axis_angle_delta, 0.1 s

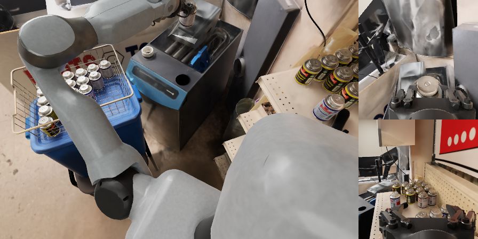R 293 -581 290, 85 45 -27, 48 -88 1, 89. L 728 405 157, 85 3 -53, -8 -98 -19, 44. Camera -32 55 714, 42 22 -88, 46 -89 0

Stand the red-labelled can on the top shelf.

left position: 1.1 -16.5 -0.7; rotation: 0.02 0.16 -0.99 12.7; gripper: 0.0
